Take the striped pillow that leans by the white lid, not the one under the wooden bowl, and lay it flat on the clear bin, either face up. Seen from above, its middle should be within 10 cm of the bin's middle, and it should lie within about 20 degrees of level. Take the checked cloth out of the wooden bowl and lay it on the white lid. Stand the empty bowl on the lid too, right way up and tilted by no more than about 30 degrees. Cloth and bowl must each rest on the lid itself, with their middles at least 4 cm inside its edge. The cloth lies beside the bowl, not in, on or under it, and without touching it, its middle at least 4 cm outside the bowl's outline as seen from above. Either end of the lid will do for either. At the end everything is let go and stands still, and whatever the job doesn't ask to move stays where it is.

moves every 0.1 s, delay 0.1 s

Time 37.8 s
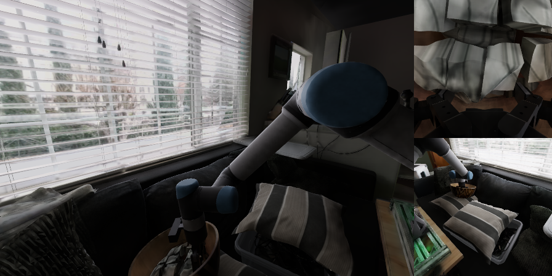C512 R494646369515598491507508599085

R502506499
R502505499
R502505499
R502505499
R502505499
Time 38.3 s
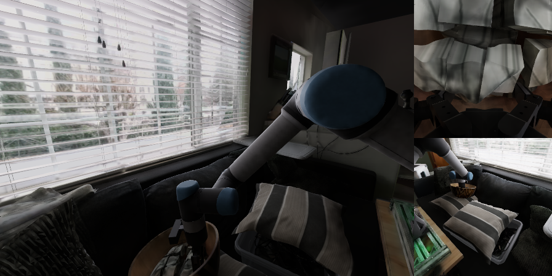C512 R494647369516598491507508599085

R502504499
R502503499
R502502499
R502502499
R502501499
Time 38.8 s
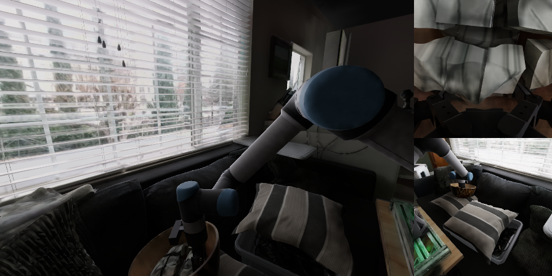C512 R495648369516598491507508599085

R502501499
hold
hold
hold
hold
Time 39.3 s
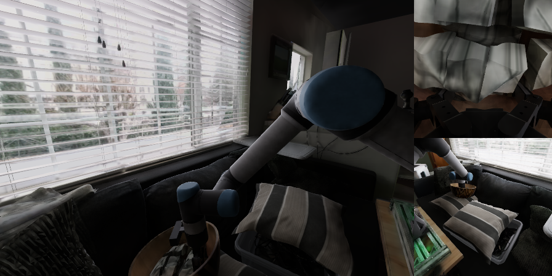C512 R495648369516598491507508599085

hold
hold
hold
hold
hold
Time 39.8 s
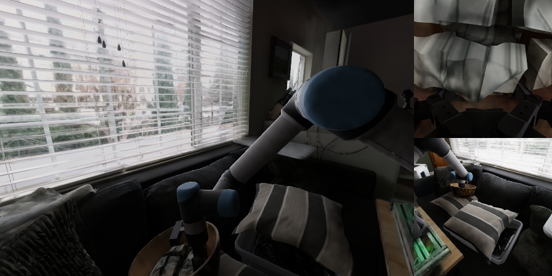C512 R495648369516598491507508599085

hold
hold
R499500501500501500460
R499500501500501500460
R499500501500501500460
R499500501
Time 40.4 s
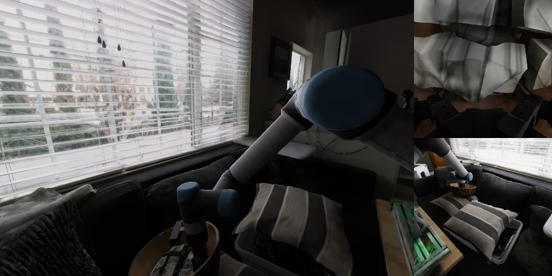C512 R495648369516598491508508599071

R499500500500500500460
R500500500499500500460
R501501500499500500460
R501501500499500500460
R501501500500500500467
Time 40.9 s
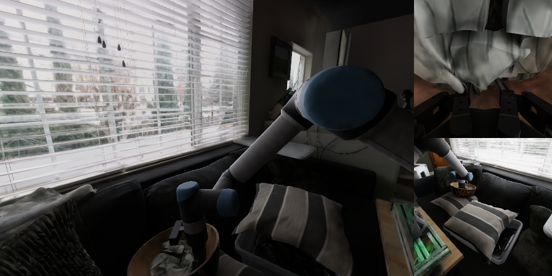C512 R495648369516598491508508599029

R501501500500500500474
R501501501500500500474
R501501501500500500474
hold
hold
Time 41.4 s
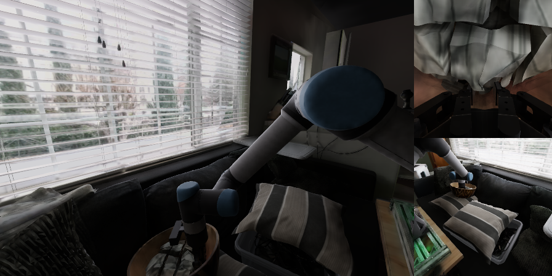C512 R495648369516598490508509599026

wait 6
R499491501
R498481502
R495462504
R492444506
R489430507
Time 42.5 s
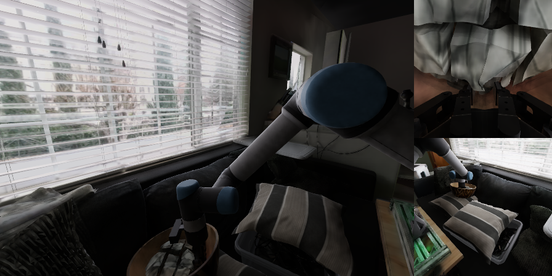C512 R495644369516598490508509599026

R487421508
R487415509501501501490
R488411509502502502490
R491430508
R494427508502503503490
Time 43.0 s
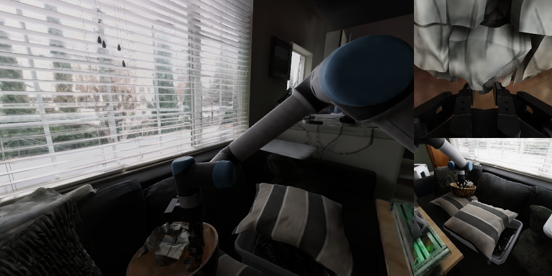C512 R492621371516598490509509599026

R496424508502504503490
R500414508503506504490
R500429507503505504490
R503424507504507505490
R505420507504508506490
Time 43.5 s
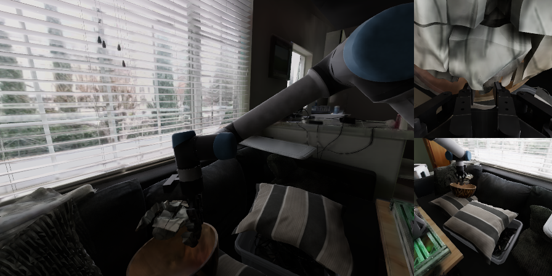C512 R492603372514599491512507599026

R508412507505509506490
R507428506504508505490
R509424506505508505490
R510420506505509506490
R511412506505510506490
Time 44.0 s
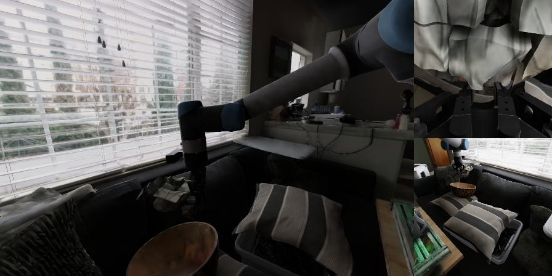C512 R494581374508599494520504598026

R509428505504508505490
R510424505504509506490
R509431505504508505490
R508434505504507505490
R505449505503506504490
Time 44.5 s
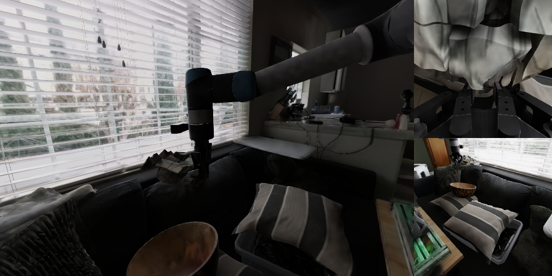C512 R497560375503600497528502596026

R503464504502504503490
R501477503502502502490
R500485502
R500490502
R499491501
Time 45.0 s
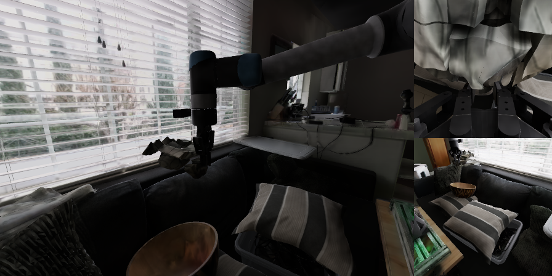C512 R498551376502600499532500595026

R499493501
R499495501
R499497500
hold
hold
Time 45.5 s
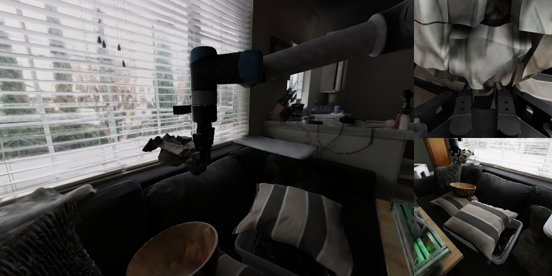C512 R498549376500600500532500595026

hold
R500502499
R500502499
R500502499
R500502499
R500502499
R500502499
R501502500
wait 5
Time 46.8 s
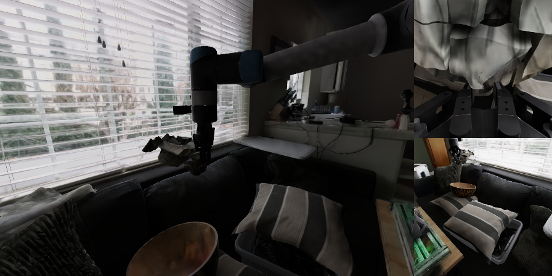C512 R498549376501600500532500595026

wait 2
R499500507500501501490
R499502526500504501490
R500504556500508501490
R503508593500513501490
R510511633500518501490
R510509614500516501490
R521512642500520501490
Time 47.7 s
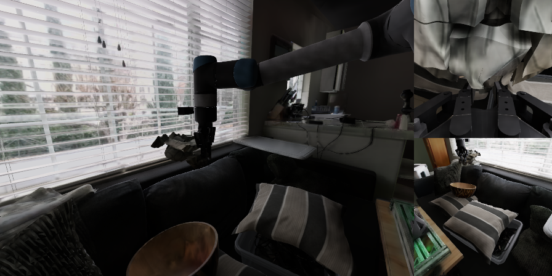C512 R499551399500600500542500591026

R519509608500515501490
R535513641501519501490
R530510610501515500490
R553515648501520501490
R544512616501516500490
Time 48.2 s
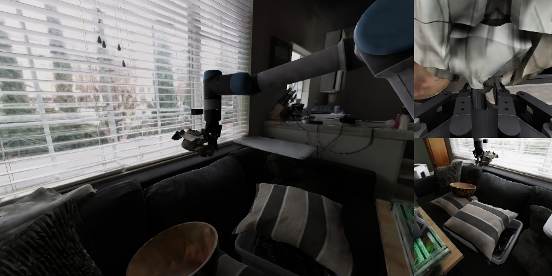C512 R507555436499600500558500582026

R573517653501522501490
R560513619501517501490
R547510589500513501490
R576515618501518501490
R562512592501514500490
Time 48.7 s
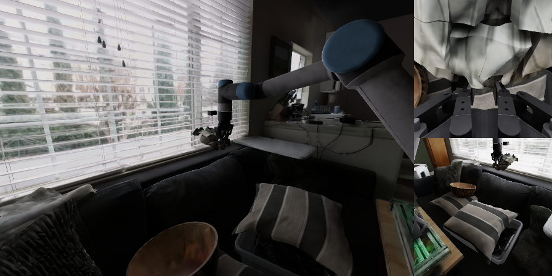C512 R522559470499600501570500571026

R605519633501521500490
R587515606501517500490
R569512580501513500490
R604517602501518500490
R584514579500514500490
